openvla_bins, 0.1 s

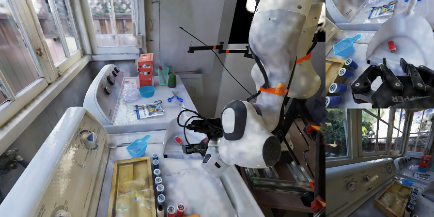R 109 162 673, -42 18 89, 90 -3 43, 43. Camera 558, 0 -84 -54

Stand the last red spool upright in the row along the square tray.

128 128 130 131 127 124 126
